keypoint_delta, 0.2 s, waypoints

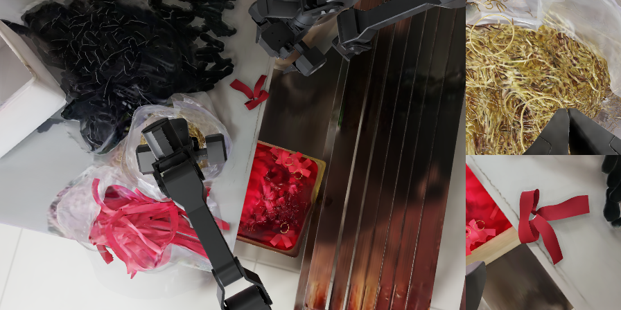R 86 1164 338, -36 88 -32, -65 1 76, 86. L -113 1215 145, -5 91 41, 99 -1 14, 0. Camera 1322, 0 99 10, 100 0 0

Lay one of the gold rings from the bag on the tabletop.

R500500500 L542501485496500499497500497
